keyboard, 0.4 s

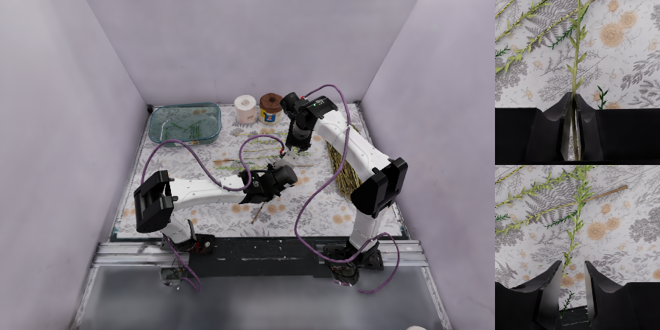R 160 656 468, 9 92 39, 96 3 -29, 26. L 87 723 365, 36 64 68, 84 10 -53, 5. Camera 850, -2 86 52, 100 3 0

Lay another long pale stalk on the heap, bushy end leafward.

R> a7 f3 w1 L> d6 f1 s2 q2 x5
